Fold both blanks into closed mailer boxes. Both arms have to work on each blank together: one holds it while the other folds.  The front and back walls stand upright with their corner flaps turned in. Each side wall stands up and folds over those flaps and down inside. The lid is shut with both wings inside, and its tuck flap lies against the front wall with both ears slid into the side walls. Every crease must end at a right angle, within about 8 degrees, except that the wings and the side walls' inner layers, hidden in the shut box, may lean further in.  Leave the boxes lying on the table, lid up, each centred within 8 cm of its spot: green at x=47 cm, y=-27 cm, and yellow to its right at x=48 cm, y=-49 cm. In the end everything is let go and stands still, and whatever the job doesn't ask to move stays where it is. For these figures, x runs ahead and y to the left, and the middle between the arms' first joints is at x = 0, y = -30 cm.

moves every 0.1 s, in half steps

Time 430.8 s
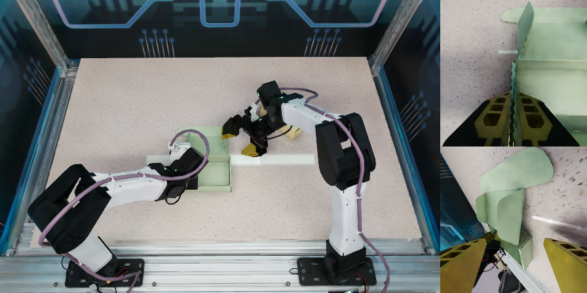C560 R511725382428569491569570482086 L471733365499582557600501500006

R476508502497494509500
R476510502497494509500
R480508500499496507500
R489504500
R496498501
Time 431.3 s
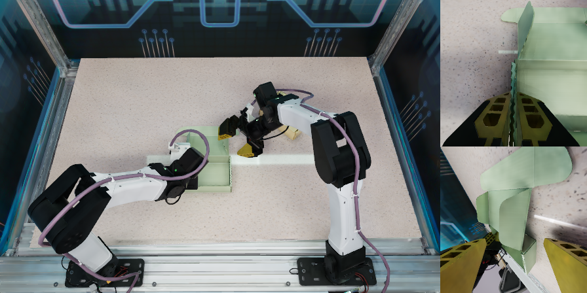C560 R508726382426566489567572483086 L471733365499582557600501500006

hold
hold
hold
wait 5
R482506502492500500500
R462508502486500503500
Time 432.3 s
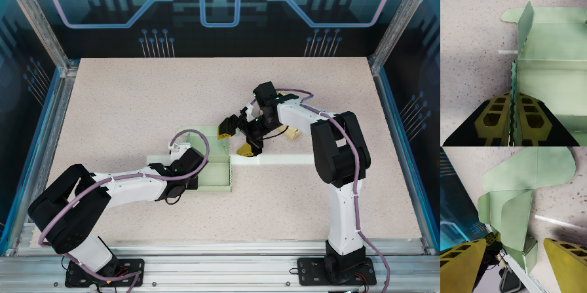C560 R508726383426566489567572483086 L471733365499582557600501500006

R451508502486500506495
R448506493489500506495
R462494493504502504494
R475484503521502504495
R487480504538502504500
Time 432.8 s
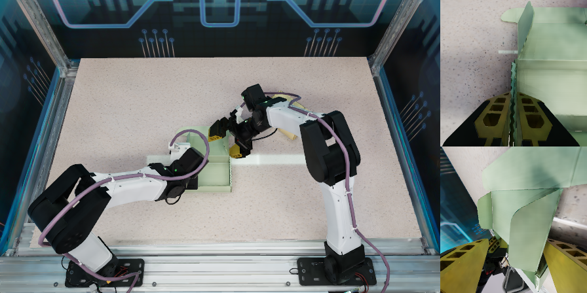C560 R500729382424563488564574482077 L471733365499582557600501500006

R497470503551502499500
R497464503559502497500
R496458510565502497500
R496450516572502498500
R497446520576502499500
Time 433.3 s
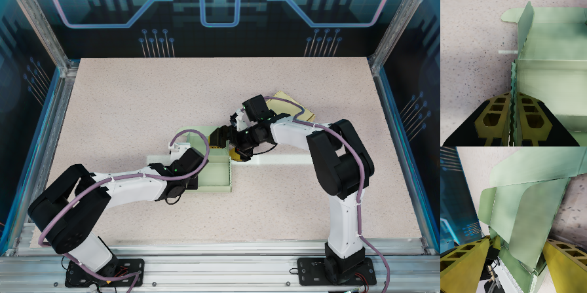C560 R500729379425566502566575498077 L471733365499582557600501500006

R496444518578502501500
R495442517579502502500
R493442516579502502500
R493440513579500502500
R493438513579500502500
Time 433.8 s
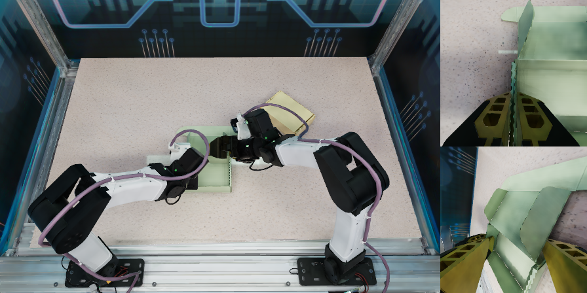C560 R500727376426562526567569527077 L471733365499582557600501500006

R493436510579500502500
R492436509579502505500
R492432509578502506500
R490432507576502508500
R489430506574502508500
